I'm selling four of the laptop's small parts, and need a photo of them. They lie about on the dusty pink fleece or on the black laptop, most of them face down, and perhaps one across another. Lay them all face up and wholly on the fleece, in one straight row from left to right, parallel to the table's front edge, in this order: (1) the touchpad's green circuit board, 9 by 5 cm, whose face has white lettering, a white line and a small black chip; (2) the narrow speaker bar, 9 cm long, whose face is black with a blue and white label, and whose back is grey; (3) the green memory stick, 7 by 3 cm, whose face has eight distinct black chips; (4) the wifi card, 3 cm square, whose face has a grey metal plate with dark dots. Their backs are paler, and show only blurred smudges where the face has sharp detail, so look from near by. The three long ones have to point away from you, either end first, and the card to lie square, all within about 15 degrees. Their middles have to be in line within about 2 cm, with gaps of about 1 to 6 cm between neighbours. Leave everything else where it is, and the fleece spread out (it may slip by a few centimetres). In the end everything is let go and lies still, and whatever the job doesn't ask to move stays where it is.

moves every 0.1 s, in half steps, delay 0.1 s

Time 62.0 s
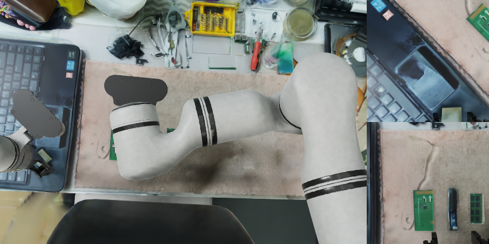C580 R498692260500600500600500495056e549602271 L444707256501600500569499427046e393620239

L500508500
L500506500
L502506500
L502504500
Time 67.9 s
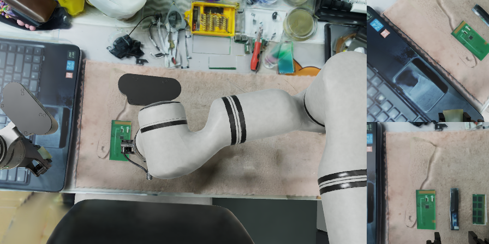C580 R499690261488599500599512496046e561603271 L449697258513599500563491423030e389613237

R512492510501502518500 L526492512501506482500
R510492511501502518500 L526494512501508482500
R510490511501502518500 L526494512501506482500
R510490511501500518500 L526494512501506482500
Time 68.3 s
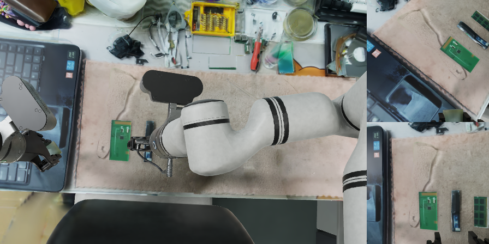C580 R501689262475597501597525496046e574605269 L454695260526597500556485419030e387612234

R512492510501502518500 L526494512501506482500
R512492510501502518500 L528494512501506482500
R511490508501502518500 L528494512501506482500
R512490510501502520500 L529494514501506482500
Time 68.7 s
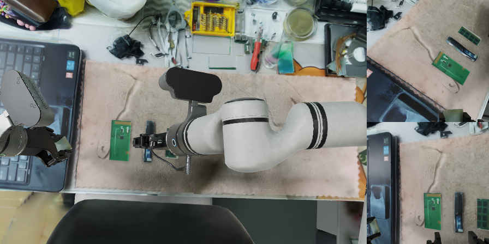C580 R503687264463593501593537496046e586607264 L460694263538592499549479415030e387612231

R511490508501502520500e562518457 L529494514501506482500
R512492510501504518500 L529494514503506481500
R511492506501502516500 L530494511503506481500
R511490506501502518500 L530494511503506481500
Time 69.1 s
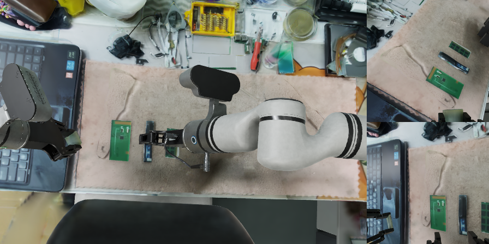C580 R505685265451587502587549497046e598609256 L466692265550587498541475412030e387615230

R511490506499502518500 L530492511503506481500
R511490506499502518500 L528492512503506481500
R510490509499504518500 L528492512503506481500
R511490508499504518500 L529492514503504481500
